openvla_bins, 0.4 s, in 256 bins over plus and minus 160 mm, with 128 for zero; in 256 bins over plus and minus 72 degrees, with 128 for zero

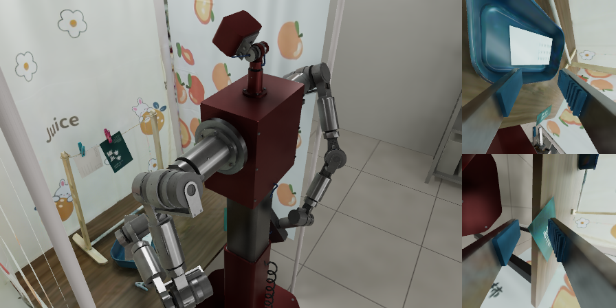R 69 323 1490, -72 27 64, -52 -82 -25, 36. L -337 306 1292, -8 21 97, -8 -98 21, 46. Camera 1142, 0 -82 -58

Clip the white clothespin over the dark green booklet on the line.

113 133 140 128 127 127 123 128 128 128 128 128 128 160
